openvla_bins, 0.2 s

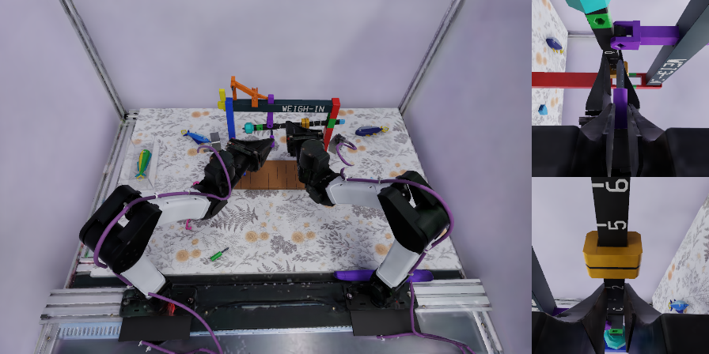R 75 -154 909, -2 -82 58, 8 57 81, 16. L 6 -97 861, 47 -72 51, 1 -57 -82, 12. Camera 899, 2 -57 -82

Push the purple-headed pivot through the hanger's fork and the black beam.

128 128 128 128 128 128 0 126 124 130 128 126 126 0
